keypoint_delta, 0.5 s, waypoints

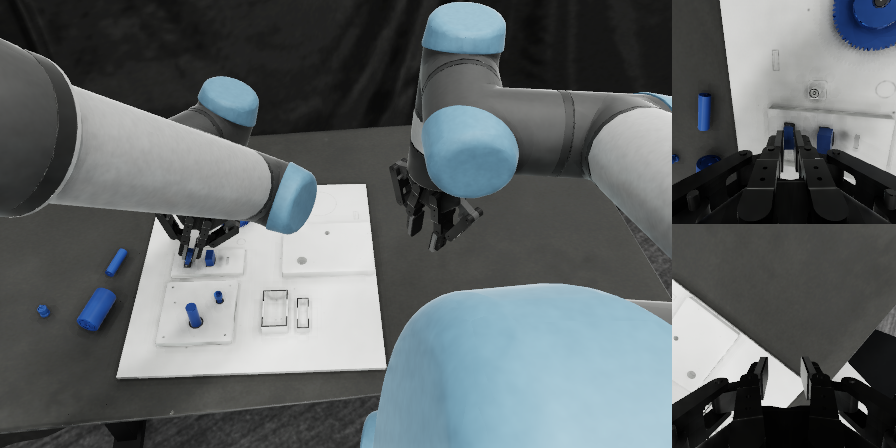R 123 549 493, 0 100 0, 67 0 -74, 30. L -232 680 571, -34 94 -8, 94 34 3, 9. Camera 726, 0 74 68, 100 0 0

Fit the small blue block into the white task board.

R500500500497500503503500497 L499501500497499500513506501
